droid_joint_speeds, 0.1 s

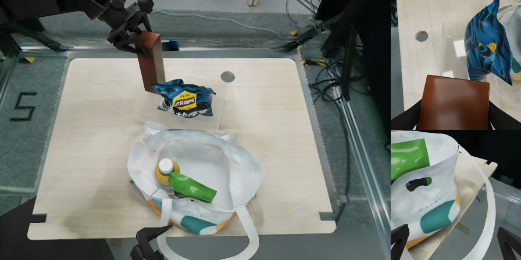R joints 2 6 -2 -112 -6 0 42, 443 -237 103, 93 -1 -36, 0 -100 1, 99. L joints 74 -39 -71 61 78 -25 -52, 634 210 219, 44 -48 -75, -71 -70 3, 51. Camera 436 -279 747, 27 37 -89, 83 -56 3

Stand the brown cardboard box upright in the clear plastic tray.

[0.00, 0.00, 0.00, 0.00, 0.00, 0.00, 0.00, 0.01, -0.05, 0.03, -0.03, -0.06, -0.08, -0.04, 0.12, 0.59]
